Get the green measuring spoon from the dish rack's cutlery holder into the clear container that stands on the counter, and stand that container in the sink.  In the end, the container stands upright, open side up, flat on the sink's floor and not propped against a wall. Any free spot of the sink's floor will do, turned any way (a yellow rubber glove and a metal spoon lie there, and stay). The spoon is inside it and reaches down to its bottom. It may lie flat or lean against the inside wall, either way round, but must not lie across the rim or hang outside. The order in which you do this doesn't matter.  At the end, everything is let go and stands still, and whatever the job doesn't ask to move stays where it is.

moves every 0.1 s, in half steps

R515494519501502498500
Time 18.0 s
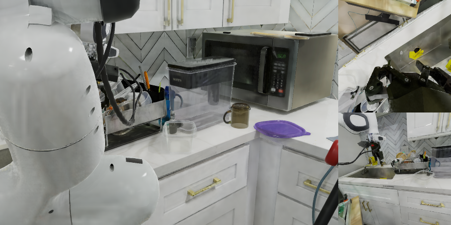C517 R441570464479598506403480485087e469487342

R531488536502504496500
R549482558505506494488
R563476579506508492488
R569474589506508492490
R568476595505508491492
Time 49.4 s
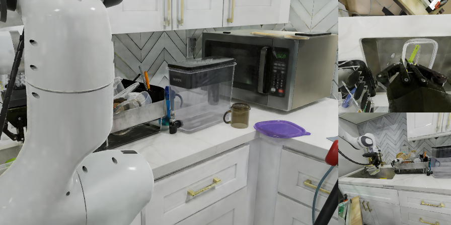C517 R404592467501600500422501438012e463484371

R434572516497494505490
R434586516497494505490
R445574510497496505490
R456582507495498504490
R466588505497500505490
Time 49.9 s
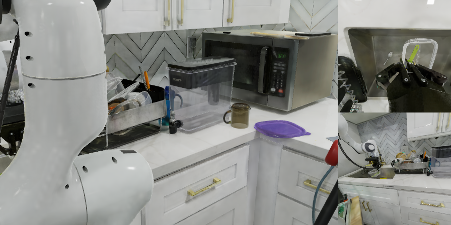C517 R397605469502600498424500435012e456486381

R471598503
R475582501497500505490
R480588494
R484592492
R486602493
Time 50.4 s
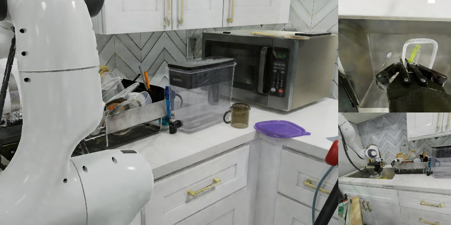C517 R395619471501600497424499435012e450489390

R489586490
R492590489498500504490
R492592489
R494602490
R494586490
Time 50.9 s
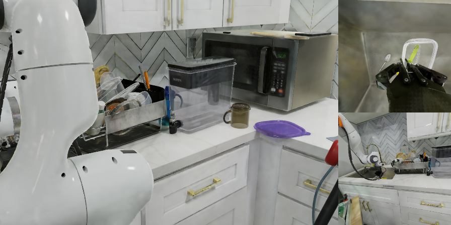C517 R394635471501600496424499435012e445493398

R496588489
R496584491499500502490
R495580493
R496574495
R495564497
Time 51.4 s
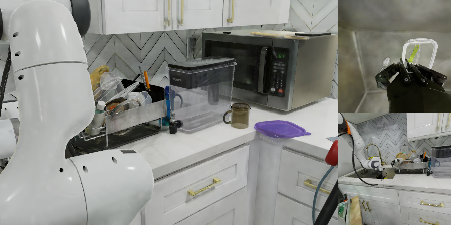C517 R394647470501600495424498435012e441498405

R494554499
R496546500
R496538500
R496528500
R496524498
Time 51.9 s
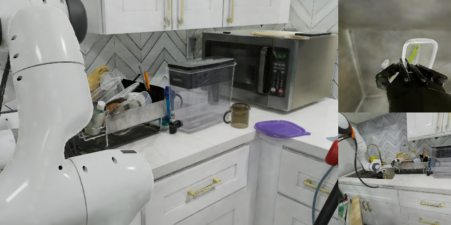C517 R393654470501600495424498435012e438502410

R498524499
R499526497
R499528497
R499524497
R499518497
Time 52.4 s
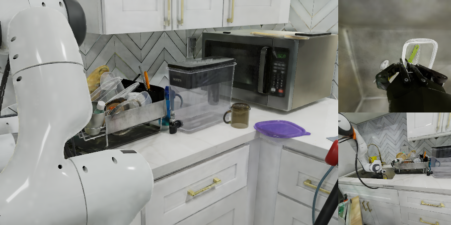C517 R393657470501600495424497435012e437504411

R498514499
R498510499
R499508497
R502508496
R505508496
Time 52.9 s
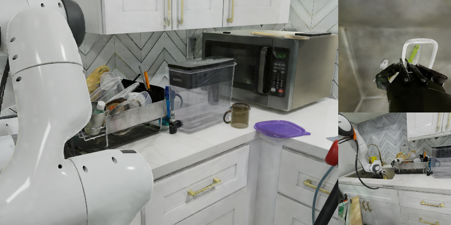C517 R392658470500600496424497435012e437504411

R507508495
R507506495
R507506495
R507506495
R505506494
